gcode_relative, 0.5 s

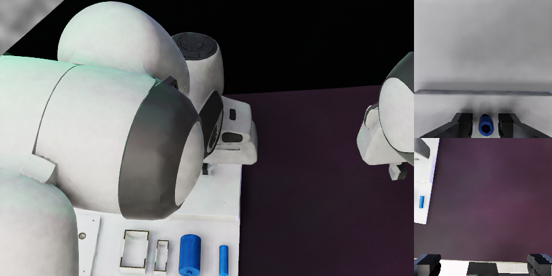R 325 -255 303, -4 0 -100, -1 -100 0, 78. L 552 8 34, 0 0 -100, -18 -98 0, 24. Camera -113 78 968, 61 -8 -79, -13 -99 0

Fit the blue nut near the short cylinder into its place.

T2 G91 G1 X-0.3 Y-0.4 Z5.4 A0.2 B0.0 C-0.2 S0.0
